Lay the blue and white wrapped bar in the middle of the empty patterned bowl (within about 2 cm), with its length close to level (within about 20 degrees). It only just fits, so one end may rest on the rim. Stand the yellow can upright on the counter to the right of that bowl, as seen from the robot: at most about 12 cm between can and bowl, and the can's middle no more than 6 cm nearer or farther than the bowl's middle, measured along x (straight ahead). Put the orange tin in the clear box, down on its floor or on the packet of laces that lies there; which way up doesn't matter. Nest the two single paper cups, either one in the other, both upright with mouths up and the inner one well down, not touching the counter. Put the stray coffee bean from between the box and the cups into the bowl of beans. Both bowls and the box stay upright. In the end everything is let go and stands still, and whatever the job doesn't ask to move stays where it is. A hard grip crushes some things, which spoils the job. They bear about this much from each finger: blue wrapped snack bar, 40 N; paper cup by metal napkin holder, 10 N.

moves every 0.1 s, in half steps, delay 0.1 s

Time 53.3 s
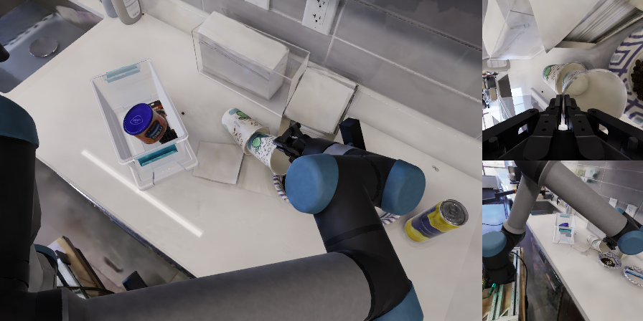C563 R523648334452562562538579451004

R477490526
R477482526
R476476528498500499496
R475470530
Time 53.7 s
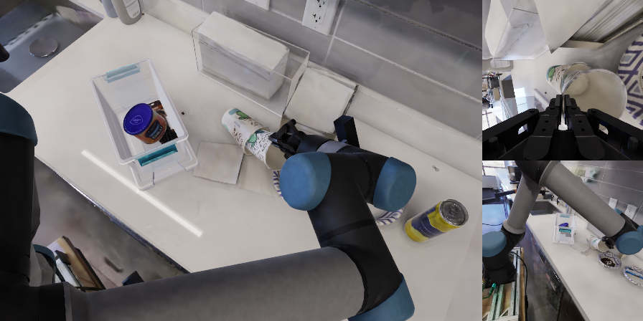C563 R521648337451560563537580452004

R472468535494500495496
R470466536492498494496
R468468540489498490496
R467468541488498489496
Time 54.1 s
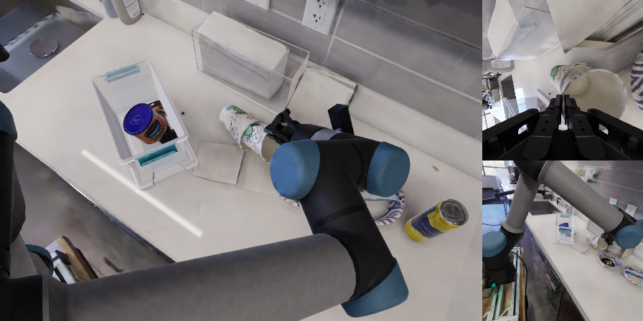C563 R518644341452562562537578450004

R466470543486500488496
R466470543486500488496
R465472545484500487496
R465474545483500484496
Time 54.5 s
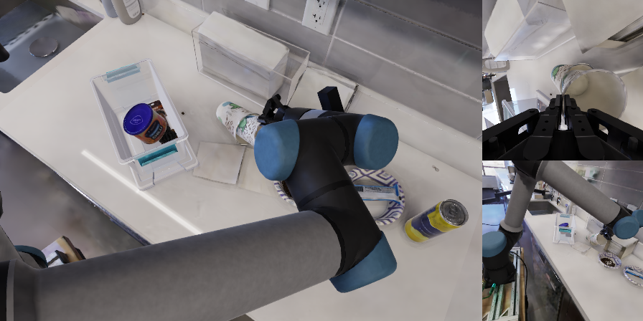C563 R514642346454567558541574446004

R465476545482500484496
R465476545482500484496
R465478545480500483496
R465478545480500483496
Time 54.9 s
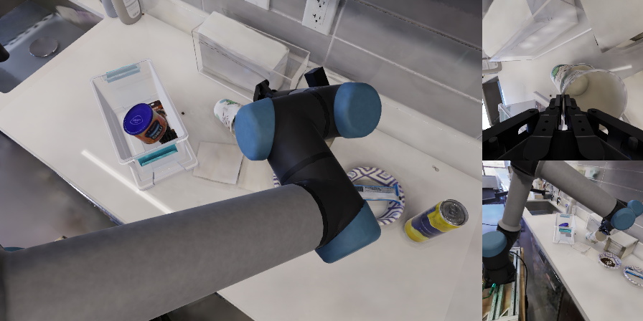C563 R510640351458574553545567441004

R466480543480500483496
R469482542482500484496
R476484533487500486496
R483486523491500491496
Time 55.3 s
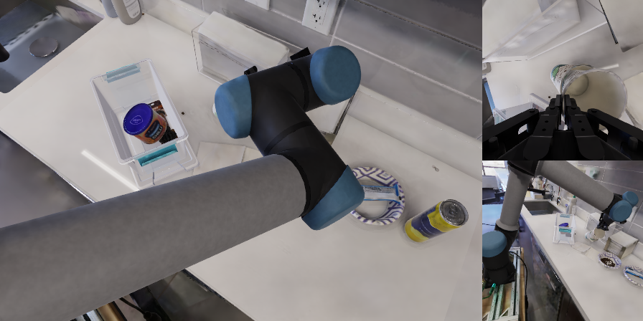C563 R506638356463581546549559436004

R491488513497500494496
R495490509
R497490505
R500492504
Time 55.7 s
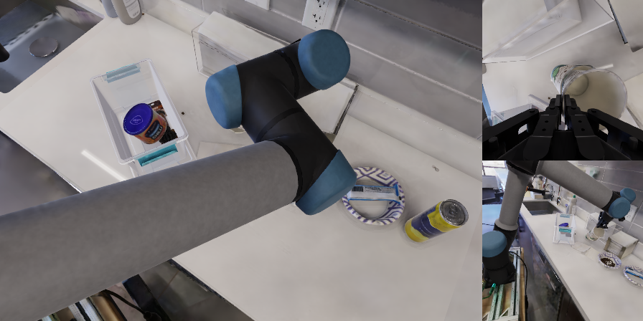C563 R504638358465583544550556434004

R499492502
R499494502
R500496500
hold
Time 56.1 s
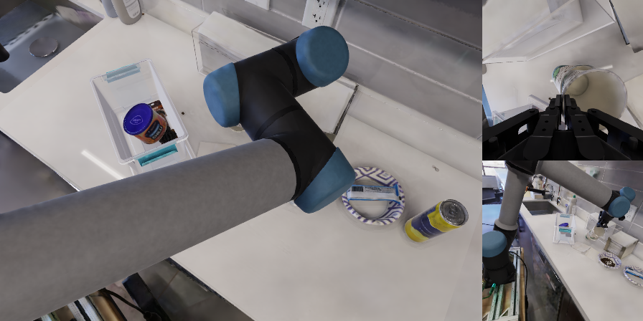C563 R504637358466583544551556434004

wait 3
R495498509498500499496
R488494519
R479490527493500496496
R472488535492500494496
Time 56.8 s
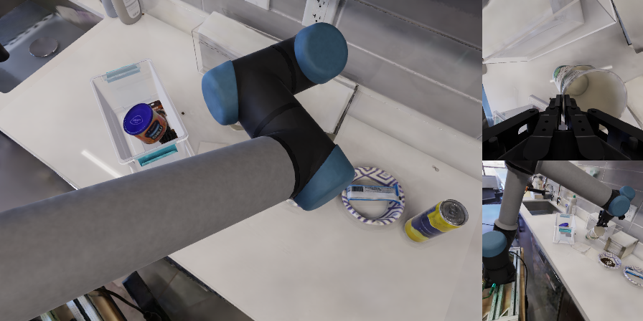C563 R504636359466583544551555434004

R470490541489500492496
R466490543485500490496
R465492545484500487496
R465496545481500485496
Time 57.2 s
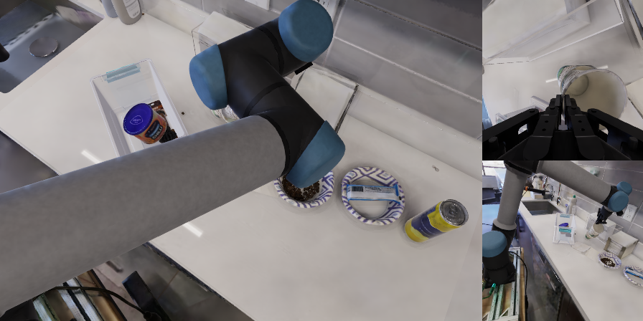C563 R500634364469586540553551432004

R464498547479500484496
R464502547477500483496
R464504547475500483496
R464506547475500483496
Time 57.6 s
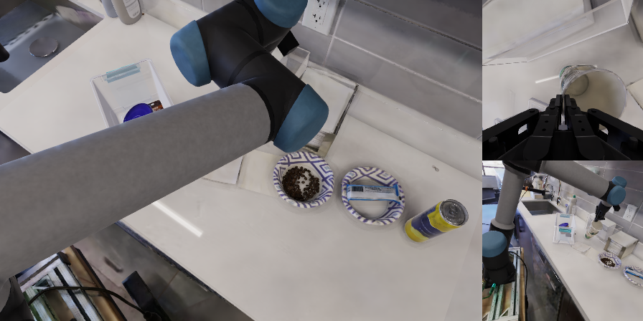C563 R496633369475591533556541428004

R465510545475500483496
R465512545474500482496
R465514545474500482496
R465516545473500479496
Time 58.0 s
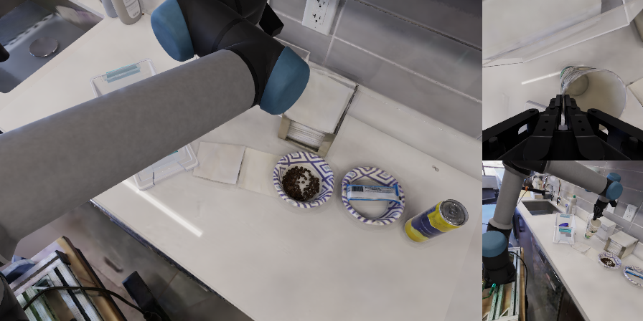C563 R492633374482596523559529424004

R463518544473500479496
R463520544473500479496
R464522542473500479496
R466524543472500481496
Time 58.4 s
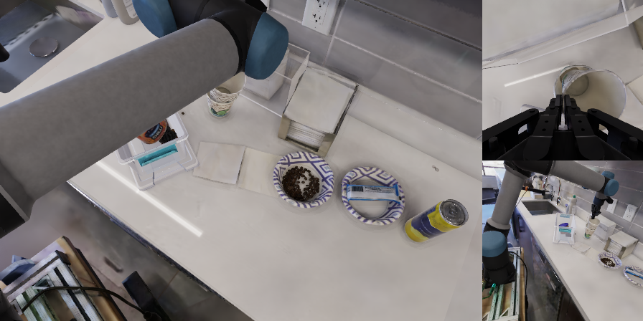C563 R488635380491599512561515422004

R467526541472500481496
R467528541472500481496
R468528540472500481496
R470528536474500480496
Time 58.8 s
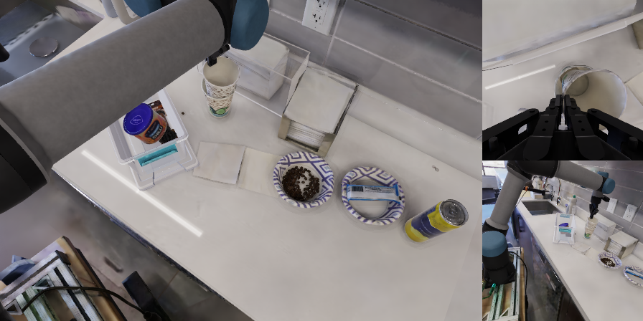C563 R484637385499600501561501421004

R477524526481500485496
R484518517487500491496
R490514511491500495496
R495512504
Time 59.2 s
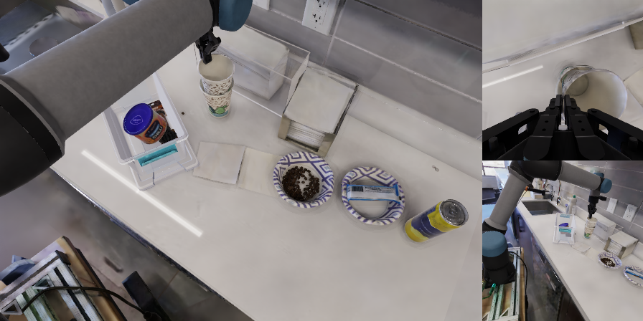C563 R481639388506600493561491421004

R496510503
R499508502
R500508500
R500506500
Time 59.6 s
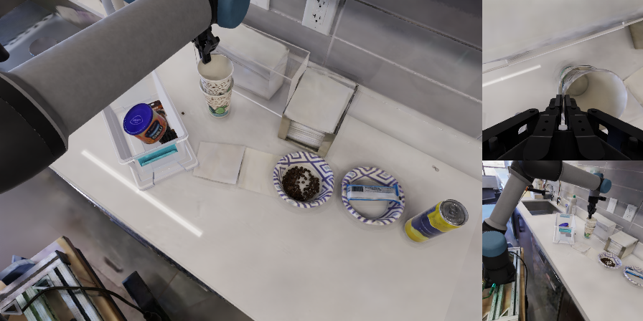C563 R480639389507599491561489422004

hold
hold
hold
hold
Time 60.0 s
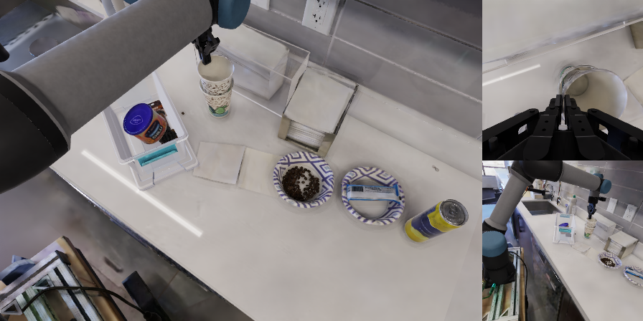C563 R480640389507599491561489422004

hold
R500512500
R498526499
R498534499
R498540499
R498542499
R498542499
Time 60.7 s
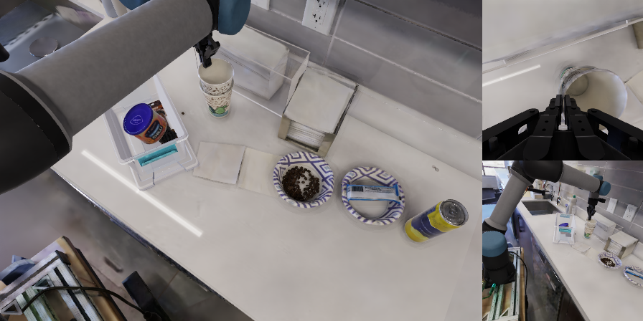C563 R480643389507599491561489422004

R498532499500500500520
R498522499500500500520
R498514499500500500520
R498508499500500500520
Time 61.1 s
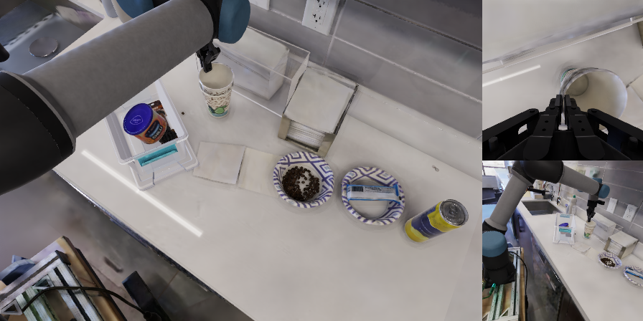C563 R480647389507599491561489422009

R498506499500500500510
R498504499
hold
hold
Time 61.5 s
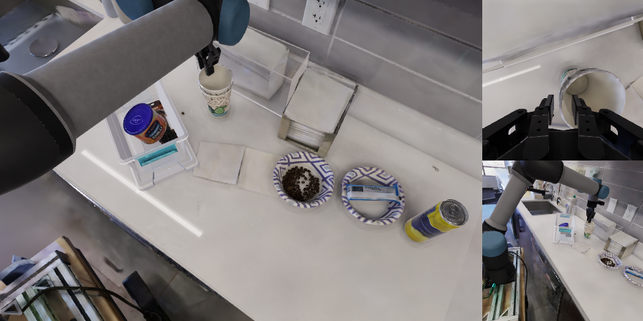C563 R480648389507599491561489422024

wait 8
R498478504
R497456505
R495436506
R493420505
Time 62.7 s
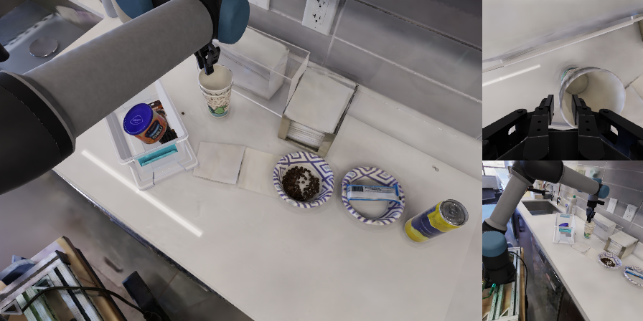C563 R480646389507599491561489422024

R485424499501500503500
R476434494503500504500
R460456481504500509500
R446474469506500514500
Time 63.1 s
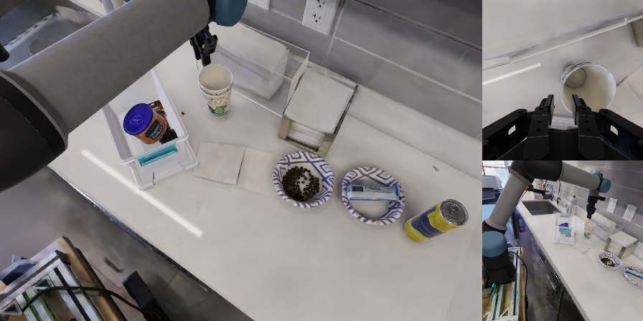C563 R478639389506599491561489422024

R435500459508502520500
R428518453508502524500
R434542454508502520500
R443558459505500516500
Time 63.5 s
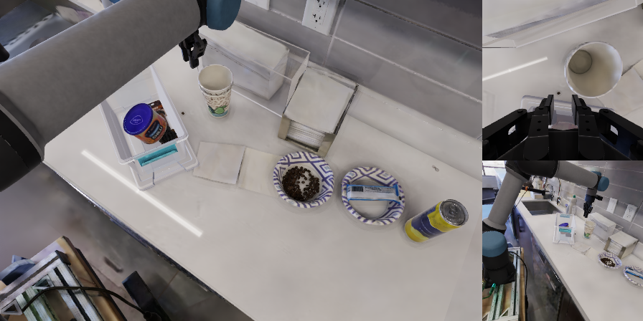C563 R471638385498600493561496421024

R458582469504500509500
R472602476
R482618484
R487630486
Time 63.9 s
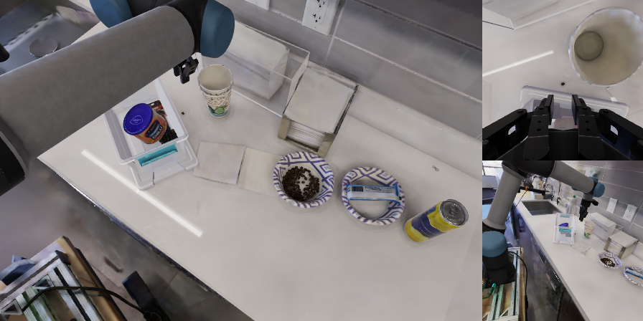C563 R465647381493600495561500421024

R488632489
R489630490
R490610493
R492592494
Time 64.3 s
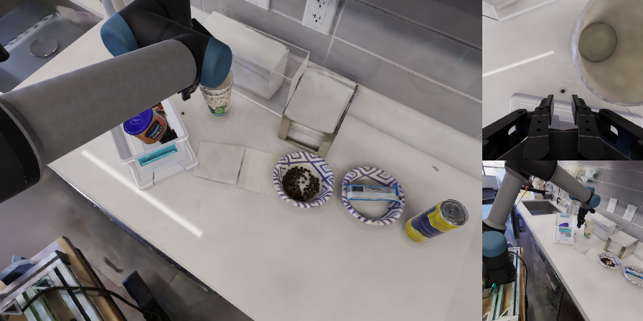C563 R464663379493600495561500421024

R494576495
R494564495
R496546495
R496532498
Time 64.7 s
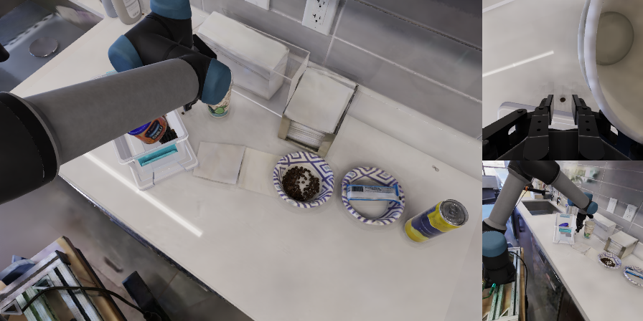C563 R463672379493600495561501421024

R496518498
R498510499
R498506499
R498504499
